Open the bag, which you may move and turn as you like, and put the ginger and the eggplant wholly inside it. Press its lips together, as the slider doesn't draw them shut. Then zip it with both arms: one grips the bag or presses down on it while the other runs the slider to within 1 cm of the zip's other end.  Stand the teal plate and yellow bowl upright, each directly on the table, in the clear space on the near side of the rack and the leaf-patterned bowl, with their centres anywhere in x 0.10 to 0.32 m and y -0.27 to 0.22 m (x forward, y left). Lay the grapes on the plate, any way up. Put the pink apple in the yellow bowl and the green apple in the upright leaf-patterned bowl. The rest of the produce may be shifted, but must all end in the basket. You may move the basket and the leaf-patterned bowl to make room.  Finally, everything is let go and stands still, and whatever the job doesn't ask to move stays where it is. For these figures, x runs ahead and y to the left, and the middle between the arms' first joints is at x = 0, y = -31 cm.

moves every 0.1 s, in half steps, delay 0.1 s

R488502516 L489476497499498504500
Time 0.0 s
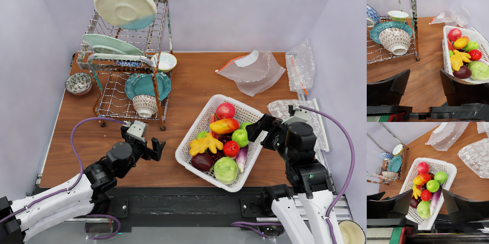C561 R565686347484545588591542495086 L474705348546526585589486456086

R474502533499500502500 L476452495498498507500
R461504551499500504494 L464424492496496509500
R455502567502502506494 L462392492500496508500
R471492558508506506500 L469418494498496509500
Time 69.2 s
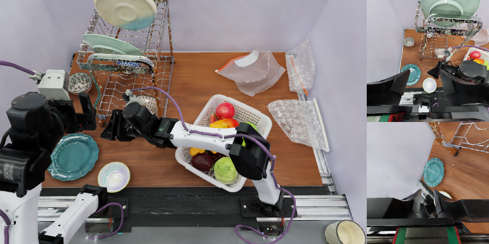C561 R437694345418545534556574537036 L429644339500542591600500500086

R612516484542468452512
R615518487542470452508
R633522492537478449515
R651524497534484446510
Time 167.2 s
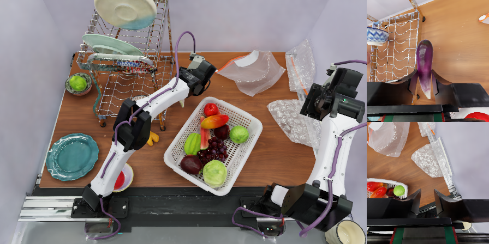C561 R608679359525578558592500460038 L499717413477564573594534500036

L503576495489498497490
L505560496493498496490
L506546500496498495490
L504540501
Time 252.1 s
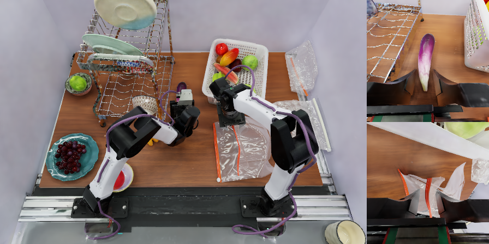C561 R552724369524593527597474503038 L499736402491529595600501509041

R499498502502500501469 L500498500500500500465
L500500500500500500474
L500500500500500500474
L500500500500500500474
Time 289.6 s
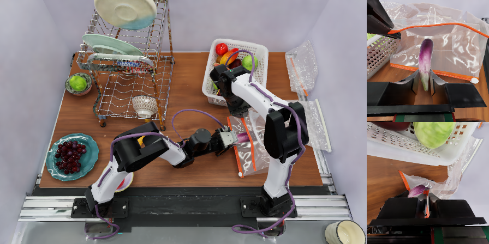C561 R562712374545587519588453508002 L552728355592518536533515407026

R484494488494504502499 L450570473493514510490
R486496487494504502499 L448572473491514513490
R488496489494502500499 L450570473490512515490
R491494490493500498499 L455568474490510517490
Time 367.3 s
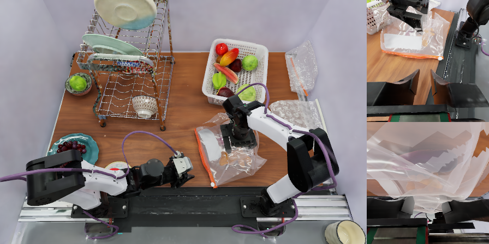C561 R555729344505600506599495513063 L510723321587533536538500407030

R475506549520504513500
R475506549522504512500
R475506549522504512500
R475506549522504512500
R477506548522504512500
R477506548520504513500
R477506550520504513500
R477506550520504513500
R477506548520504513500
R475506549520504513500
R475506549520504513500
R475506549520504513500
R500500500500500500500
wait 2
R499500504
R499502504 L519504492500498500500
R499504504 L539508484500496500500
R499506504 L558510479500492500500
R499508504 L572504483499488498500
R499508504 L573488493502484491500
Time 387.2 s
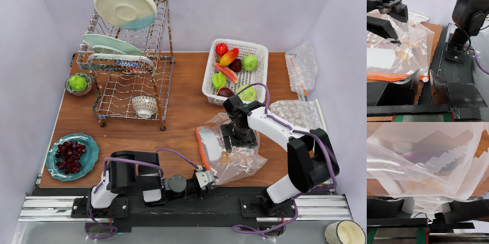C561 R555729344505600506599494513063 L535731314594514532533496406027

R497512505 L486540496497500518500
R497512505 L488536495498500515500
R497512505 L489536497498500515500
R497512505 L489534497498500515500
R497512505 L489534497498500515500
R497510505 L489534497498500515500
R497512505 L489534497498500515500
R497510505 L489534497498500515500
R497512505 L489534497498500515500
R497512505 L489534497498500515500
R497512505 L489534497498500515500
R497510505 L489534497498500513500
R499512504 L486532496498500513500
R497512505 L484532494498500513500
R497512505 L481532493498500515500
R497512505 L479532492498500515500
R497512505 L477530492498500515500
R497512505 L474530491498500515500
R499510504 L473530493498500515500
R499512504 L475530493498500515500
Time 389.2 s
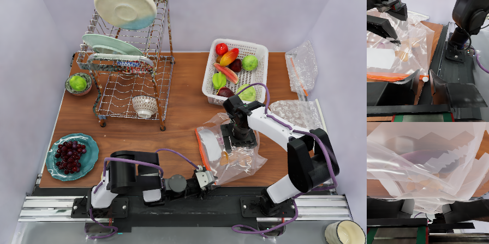C561 R555729344504600506599495513063 L535732314594515532533496406027

R497512505 L477530494498498513500
R497512505 L479528494498500513500
R497512505 L478528496498498513500
R497512505 L478528496498498513500
R497512505 L477528494498500513500
R497510505 L478528496498500513500
R499512504 L478528496498498513500
R497512505 L479528494498500513500
R497512505 L479528492498500513500
R497512505 L479528494498500513500
R497510505 L479528494498500513500
R497510505 L479528494498500513500
R497512505 L479528494498500513500
R497512505 L481522493498500513500
R497512505 L482516495498500513500
R497512505 L484510494498500513500
R497512505 L486504494498500513500
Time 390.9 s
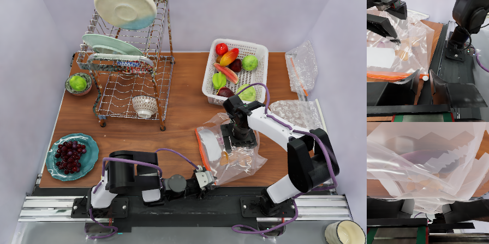C561 R555729344504600506599495513063 L534732314593517531532496405027

R497510505 L488500495498500509500
R497510505 L491492496498500507500
R497512505 L491492496
R497512505 L492492494
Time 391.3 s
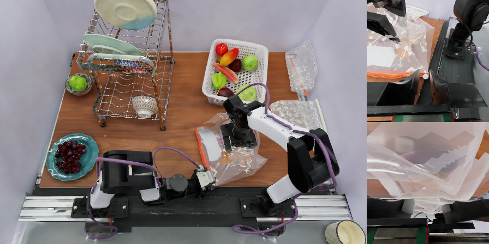C561 R555729344505600506599495513063 L534732314593521531532497405027

R497510505 L490492495
R497512505 L490492495
R497512505 L490496495
R497512505 L491500496
R497510505 L491504496
R497512505 L491508496
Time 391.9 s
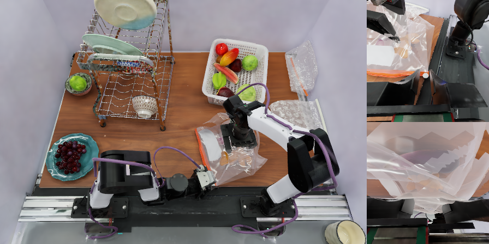C561 R555729344505600506599495513063 L533732313592523531532497405027

R497512505 L491512496
R497512505 L491516496
R497512505 L491520496
R499512504 L493520496
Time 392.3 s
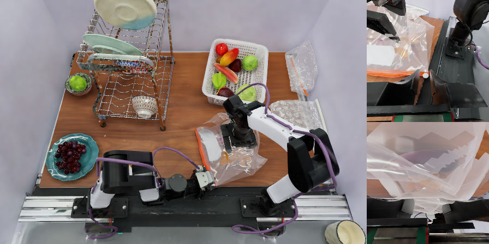C561 R555729344504600506599495513063 L533732313593520531532497405027

R497510505 L493520496
R497510505 L493520498
R497512505 L493520496500498506500
R497512505 L493520496500498506500
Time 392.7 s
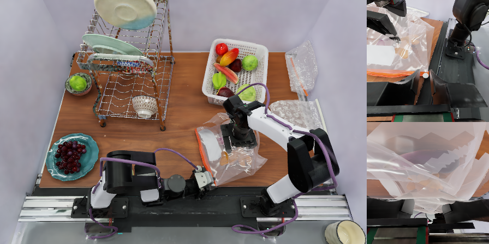C561 R555729344504600506599495513063 L533732313593518531532496405027

R497512505 L493520498500498506500
R497512505 L491520498500498506500
R497510505 L491520498498498507500
R497510505 L491520498498498507500
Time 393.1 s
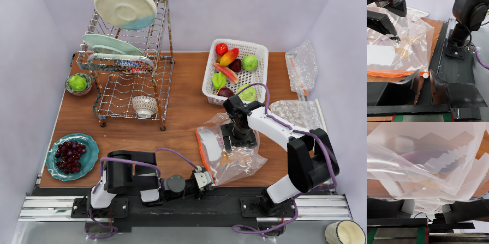C561 R555729344504600506599495513063 L533732313593518531532496405027

R497512505 L493520498498498507500
R497512505 L493520498498498507500
R497512505 L493520498498498507500
R497510505 L493520498498498507500
R497512505 L493520498498498507500
R497512505 L493520498498498507500
R497512505 L493520498498498507500
R497510505 L491512496498498507500
R499512504 L491504496498498507500
R497512505 L489498497498498507500
R497512505 L489492497498498507500
R497512505 L484492494500500508500
R497512505 L479492492502504506500
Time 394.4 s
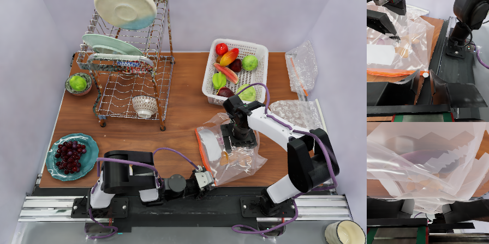C561 R555729344505600506599495513063 L532733313592523531532497405027

R497510505 L476490490505508503500
R497512505 L487468491507510494500
R497512505 L491472492506508492500
R497512505 L499476496505506490500
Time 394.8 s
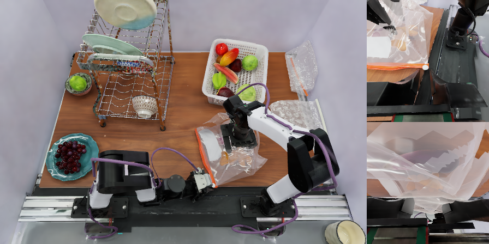C561 R555729344505600506599495513063 L529736311592529527529499404027

R497512505 L502480499505502488500
R497510505 L502484501505502488500
R497512505 L504488501503500489500
R497512503 L504492501504500491500
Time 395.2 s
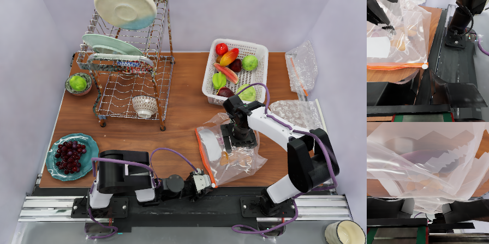C561 R555729344505600506599495513063 L528736311592528526527500404027

R497512505 L502492501502500491500
R497512505 L501492502502500493500
R497510505 L502492501
R497512503 L505492503
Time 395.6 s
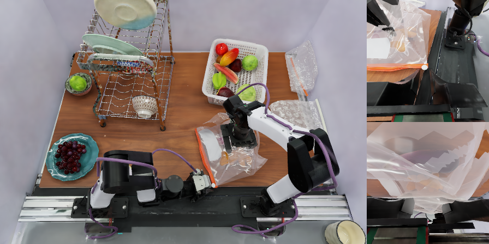C561 R555729344505600506599495513063 L529736311593526526527500404027

R497512503 L509492504
R497512505 L512492505
R497512505 L514492506
R497512503 L516492506
R497510503 L514492506
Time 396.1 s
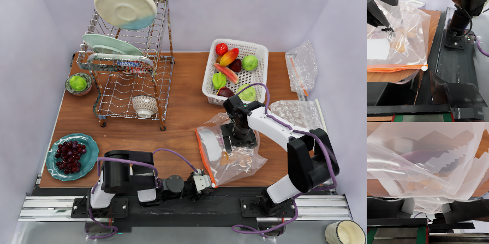C561 R555729344505600506599495513063 L530736311593525526527500404027

R497512503 L510492505
R497512503 L507492504
R497512505 L506492505
R497510505 L506492505
R497512503 L506492505
R497512503 L506492505
R497512505 L506492505
R497510505 L506492505
R497512503 L503492503
R497512503 L503492503
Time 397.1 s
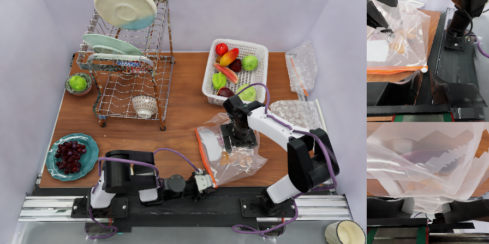C561 R555729344505600506599494513063 L531736311593525526527500404027

R497512505 L503492503
R497512503 L503492503
R497512503 L503492503
R497512503 L503492503
R497510503 L503492503
R497510503 L502494501
R497510503 L502494501
R495512506 L501494502
R495512506 L501494502
R495512506 L502494501
R495510504 L502494501
R495510504 L502494501
R495510504 L502494499499500498472
R495512504 L502494499499500498472
R495512506 L502494499499500498482
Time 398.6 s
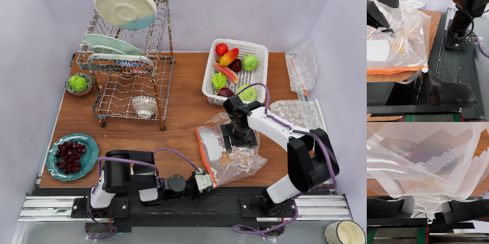C561 R555729344505600506599494513063 L531736312593525527528501404015

R495512504 L503494495499502498488
R495510504 L503494495499502498490
R495510504 L504494493499502498490
R495510504 L502494493499502498490
R495512504 L503494495
R495510504 L503494495
R495510504 L503494495
R495510504 L503494495
R495510504 L501496498
R495510504 L501496498
R495510504 L501496498
R495512506 L501496498
R495510506 L501496498
R495510504 L501496498
R495510504 L502496499
R495510504 L502496499
R495510504 L502496499
R495510504 L501496498
R493510506 L502496499499502498514
R493512506 L502496499
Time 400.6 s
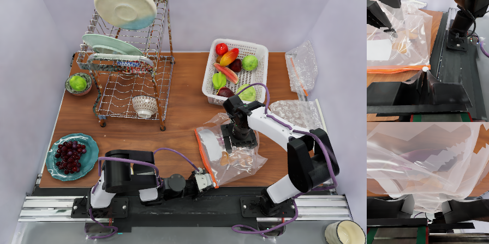C561 R555729344505600506599494514063 L531736313593525527528501404010

R493510504 L504496499
R493510504 L502496506502498499492
R495510504 L500494515502498499490
R495512504 L498494521502498499492
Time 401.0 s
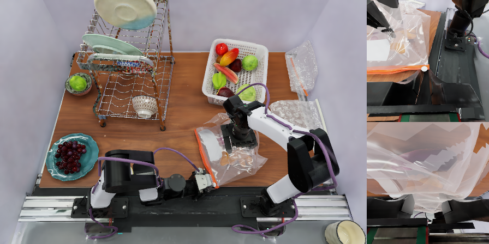C561 R555729344505600506599494514063 L531736312593525526527500404018

R493512504 L497494526
R495510504 L496492528
R495510504 L493492533
R495510504 L492492536
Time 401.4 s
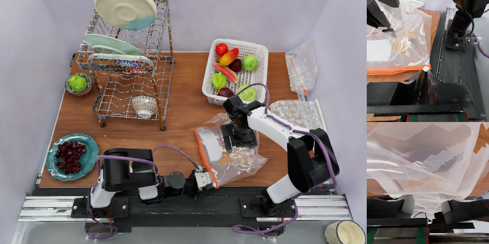C561 R555729344505600506599494514063 L531736313594526524525498403014

R495510504 L491492542506496498500
R495510504 L490492545506494498500
R493512504 L492492538506494498500
R493512504 L492492536508496498500
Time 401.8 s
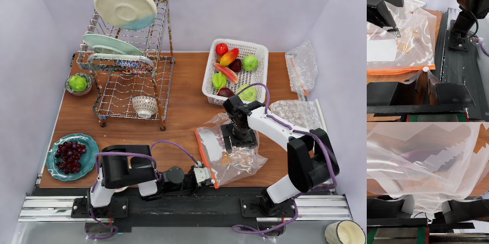C561 R555729344505600506599494514063 L530736317594526523525497403014

R495510504 L493490533508496498500
R495510504 L491490534508496498500
R495510504 L491490534508496498500
R495510504 L491490534508498500500
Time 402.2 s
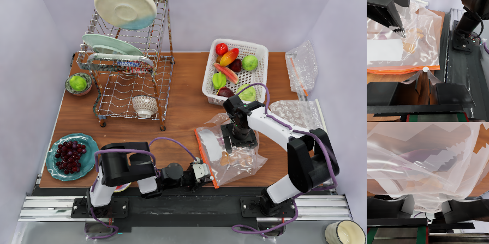C561 R555729344506600506599494514063 L529736319593526524526496403014

R493512504 L491490534510498499500
R493510504 L494490529510498499500
R495510504 L496490522510498497500
R495510504 L499490517510498497500
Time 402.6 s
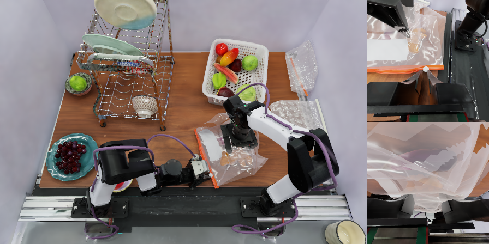C561 R555729344505600506599494514063 L528736322593527524526496403014

R495510504 L498490515510496497500
R493510504 L498490515510496497500
R493510504 L499490517510496497500
R493510506 L498490515508496498500
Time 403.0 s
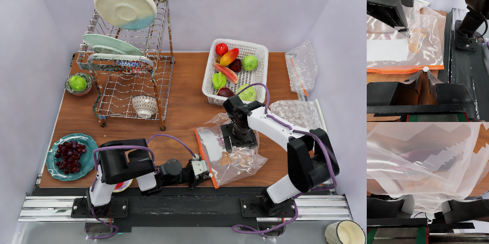C561 R555729344506600506599494514063 L528736322593527524525497403014

R493510504 L500490513505496496500
R493510506 L500490508
R493510504 L502490506
R493510504 L502490506
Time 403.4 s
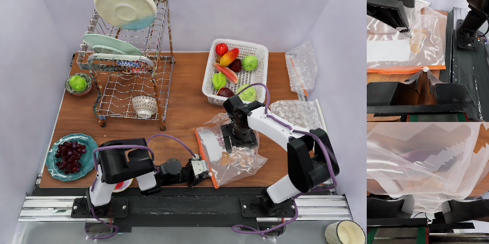C561 R555729344505600506599494514063 L528736323593526525526499403014

R495510506 L501492504
R493512506 L501492504
R493510504 L501494502
R495512504 L501494502
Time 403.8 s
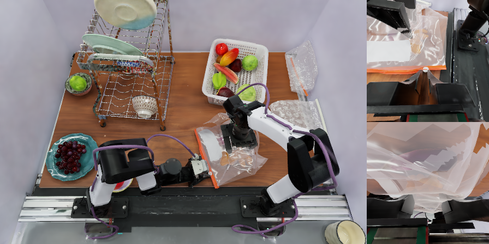C561 R555729344506600506599494514063 L528736324593526526527499404014

R495510504 L502494501
R495510504 L502496499
R495510504 L502496499
R495510504
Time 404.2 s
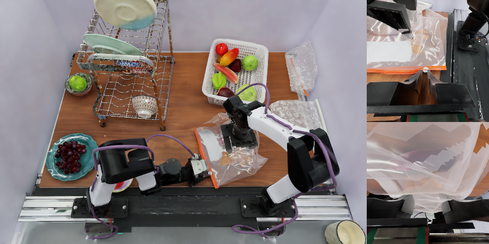C561 R555729344506600506599494514063 L528735324593525526527500404014

R495510504
R493512504
R493510504 L498498509
R495510504 L496498516
R495510504 L494498523
R495510504 L494498523
R493512504 L494498521
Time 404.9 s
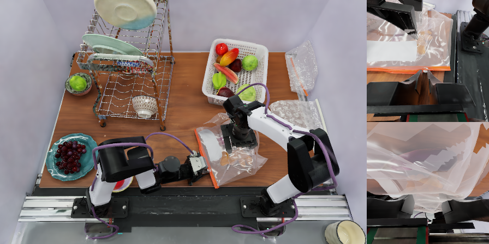C561 R555729344505600506599494514063 L527735327593524529530499405014

R493512504 L495500520501508502500
R495510504 L494502523501508504500
R495510504 L495504524501510504500
R495510504 L495504526499510504500
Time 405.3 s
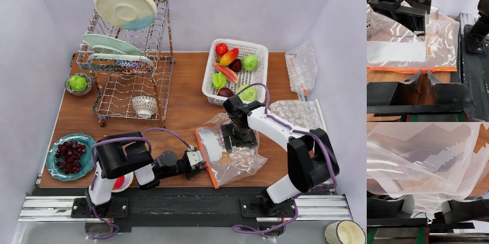C561 R555729344505600506599494514063 L525734333593523530531499405014

R495510504 L495504526499510504500
R495510504 L497504526499510504500
R493510504 L497506526500510506500
R493512504 L499508525498510507500
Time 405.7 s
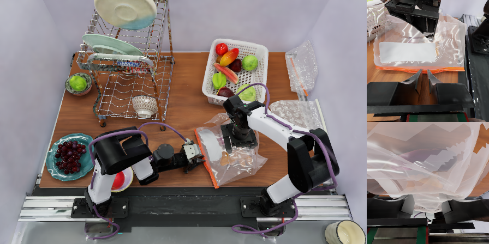C561 R555729344505600506599494514063 L522733339593522530531499405014

R493512504 L498508528498510507500
R495510504 L498508528498510507500
R495510504 L498508528498510507500
R495510504 L498508523498510507500
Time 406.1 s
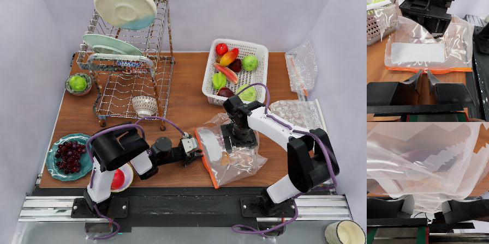C561 R555729344505600506599494514063 L521733345593522530531499405014

R495512504 L501508518498510507500
R495510504 L502508514498510507500
R495510504 L506510505497510505500
R495510504 L506510505495510506500
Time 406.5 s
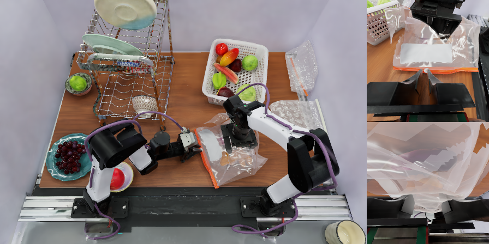C561 R555729344505600506599494514063 L519733349593522530531500405014

R495510504 L506510505495510506500
R495510504 L504510507495510506500
R493510504 L503510510497508505500
R493512506 L506512505497508505500
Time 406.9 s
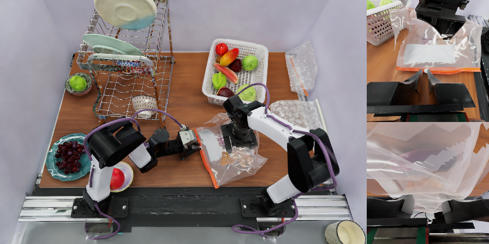C561 R555729344505600506599494514063 L518732352593522530531500405014

R493512506 L508512498496510507500
R495510504 L508514493496510507500
R495510504 L508514493496510507500
R495510504 L508514491495508506500
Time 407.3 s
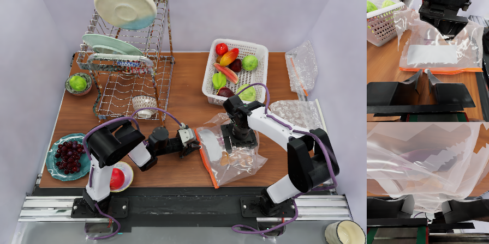C561 R555729344505600506599494514063 L518732353593521530531500405014

R495510504 L508514491495508506500
R495510504 L508514491495508506500
R493510504 L507516490495506506500
R493510504 L505516488495506506500
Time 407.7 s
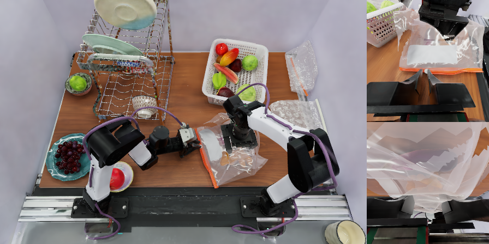C561 R555729344506600506599494514063 L519732353593522528529501404014

R493512504 L501514489495504504500
R493512504 L500514492495502504500
R493512504 L498514492495502504500
R493510504 L496512495495500504500
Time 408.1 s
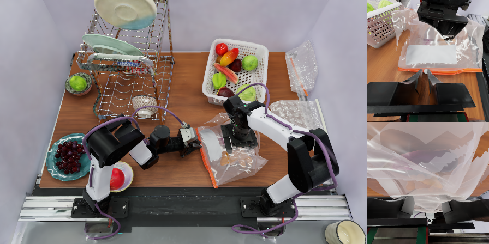C561 R555729344506600506599494514063 L519732353594522527528501404014

R495510504 L496512495
R495510504 L496512495
R493510504 L496512495
R493512504 L497512497
R493512504 L497510497
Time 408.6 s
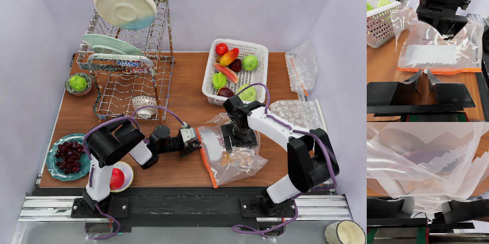C561 R555729344506600506599494514063 L519733352594523526527500404014

R493512504 L498504499
R495510504 L499494504
R495510504 L500490506
R495510504 L500490506
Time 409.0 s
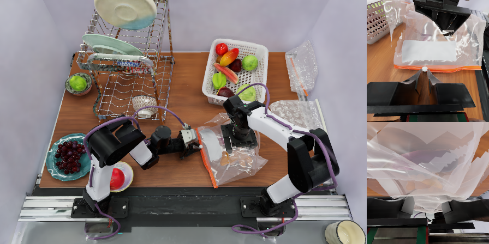C561 R555729344506600506599494514063 L519735351593526525527498404014

R493510504 L500490506
R493512504 L500490506
R493512504 L499492504
R493510504 L499494504
R493510504 L499496502
R495510504
